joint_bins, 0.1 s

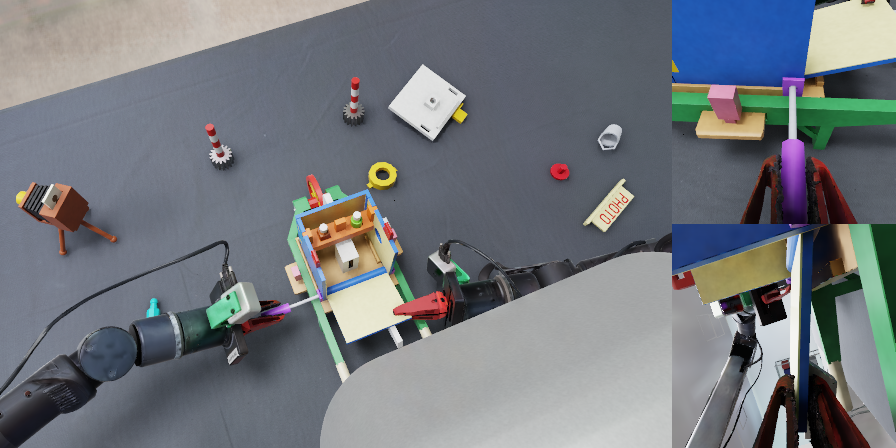R joints -13 124 -58 -46 15 99, 274 -76 101, 26 96 -7, -30 1 -95, 5. L joints -9 130 -72 -29 28 70, 359 96 83, -3 -87 -49, -100 3 0, 13. Camera 169 79 783, 37 -16 -91, -40 -92 0

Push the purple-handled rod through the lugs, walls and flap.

128 128 128 128 128 128 0 128 129 129 132 127 124 26
